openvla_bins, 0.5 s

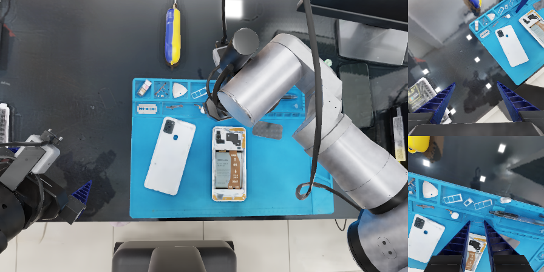R 54 -58 700, -14 0 99, 95 -27 13, 33. L -257 57 583, 22 -33 92, 80 60 2, 103. Camera 693, 11 -10 -99

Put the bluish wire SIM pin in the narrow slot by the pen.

129 128 120 128 128 128 76 128 128 128 128 128 128 254
